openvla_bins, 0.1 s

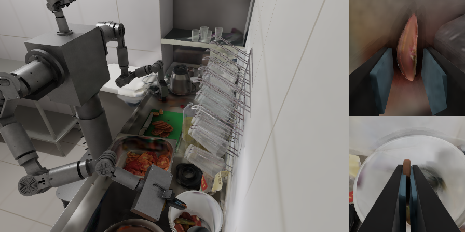R 21 301 702, 84 51 20, -29 73 -63, 2. L -82 -131 1562, 5 76 65, -30 -61 74, 27. Camera 888, 0 -78 -63

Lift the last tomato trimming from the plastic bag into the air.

128 128 128 128 128 128 0 128 128 128 128 128 128 73
